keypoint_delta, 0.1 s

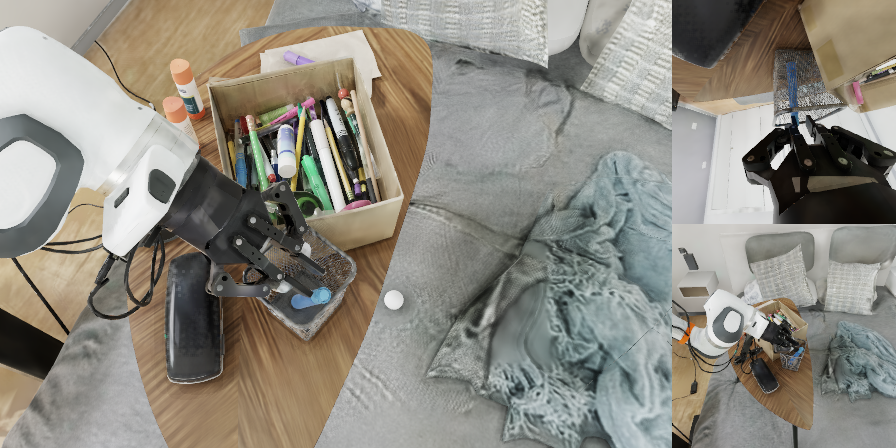R -33 533 206, 71 64 -31, 49 -12 87, 23. Camera 648, 0 89 45, 100 0 0

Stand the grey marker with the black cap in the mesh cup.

R498498501502500503498501495
